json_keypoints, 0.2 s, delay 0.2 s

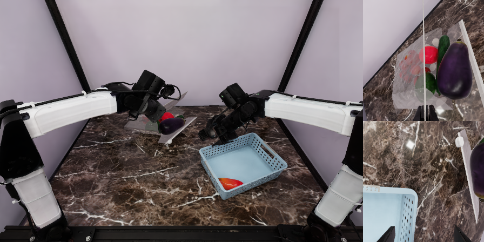R 302 -101 165, 18 53 -83, 80 42 44, 62. L 391 115 238, 74 -13 -66, -53 -71 -46, 1. Camera -180 8 658, 77 1 -64, 0 -100 -1
{"right": {"points": [279.7, -164.6, 264.8, 268.9, -118.4, 147.3, 334.1, -84.4, 183.1]}, "left": {"points": [302.6, 130.1, 317.5, 385.6, 107.2, 233.3, 397.0, 122.5, 243.1]}}

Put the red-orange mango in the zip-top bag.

{"right": {"points": [255.2, -186.8, 256.9, 207.1, -146.1, 145.0, 295.4, -123.7, 152.6]}, "left": {"points": [302.6, 128.1, 317.2, 385.6, 103.9, 233.4, 396.3, 118.2, 242.3]}}
